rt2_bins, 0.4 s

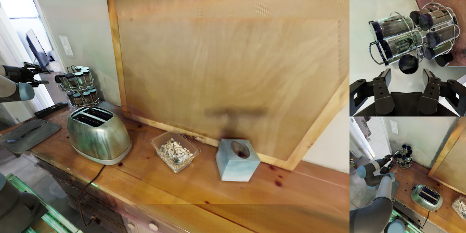R 432 380 226, 93 -8 -37, -31 40 -86, 54. Camera 53 -570 533, 75 33 -57, 44 -90 5

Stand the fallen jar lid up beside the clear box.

0 143 127 120 128 128 128 93
